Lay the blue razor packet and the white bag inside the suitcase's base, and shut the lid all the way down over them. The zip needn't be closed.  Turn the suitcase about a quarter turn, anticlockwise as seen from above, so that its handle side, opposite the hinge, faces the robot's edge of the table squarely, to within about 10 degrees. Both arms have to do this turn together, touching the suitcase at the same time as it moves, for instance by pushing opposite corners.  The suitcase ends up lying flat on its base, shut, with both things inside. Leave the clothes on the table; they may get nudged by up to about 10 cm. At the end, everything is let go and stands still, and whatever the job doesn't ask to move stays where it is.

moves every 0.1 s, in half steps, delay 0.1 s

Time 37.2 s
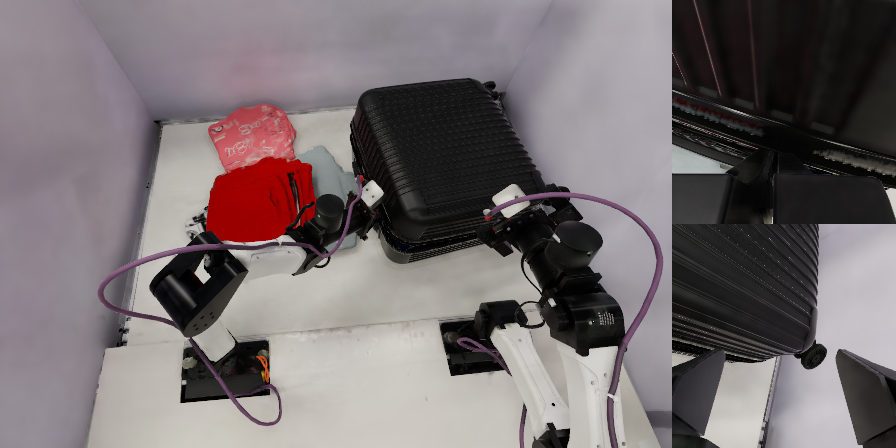C562 R587650340494531595568432526093 L526686357582519555556500417000

R522528508467510508478 L457514479
R525542510457512511484 L446514474
R524548506453510519475 L430502499486498493500
R518548499452508523484 L416490526475494486500
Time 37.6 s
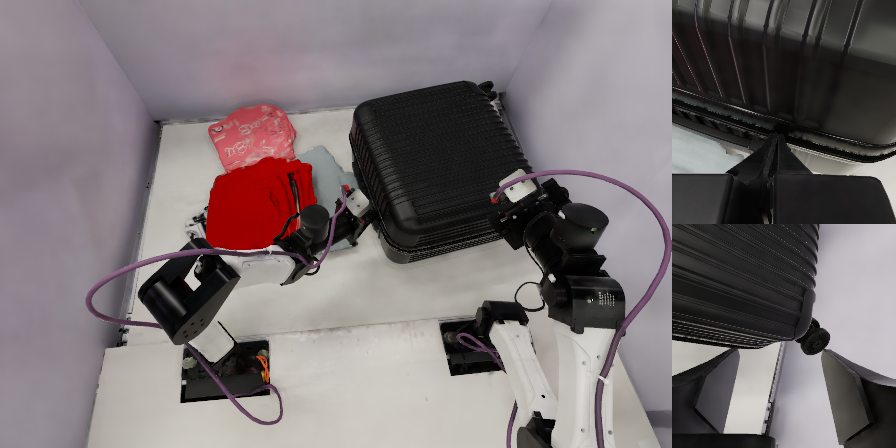C562 R592653342502544590573438529069 L519686354582516555556500417000

R512544495456506529476 L415482572454486469500
R513542491460508533485 L419490597433484457500
R511540487463508538477 L436502608416486446500
R509536487465510540485 L448502617408486439500
